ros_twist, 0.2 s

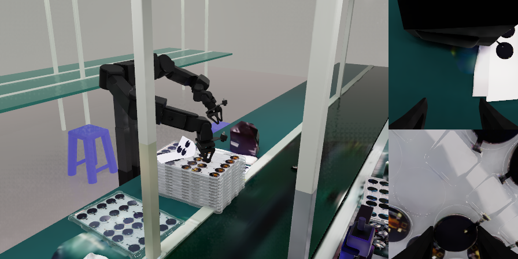R 592 -204 174, 5 8 -100, 76 -65 -1, 44. L 357 317 166, 51 8 -86, 18 -98 1, 56. Camera 1376 -1470 861, -52 78 -34, 83 56 0

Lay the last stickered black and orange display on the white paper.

right_twist: {linear: {x: -0.017, y: 0.127, z: 0.082}, angular: {x: -0.01, y: -0.01, z: -0.13}}
right_gripper: {position: 0.038}
left_twist: {linear: {x: 0.000, y: 0.000, z: 0.000}, angular: {x: 0.00, y: 0.00, z: 0.00}}
left_gripper: {position: 0.057}
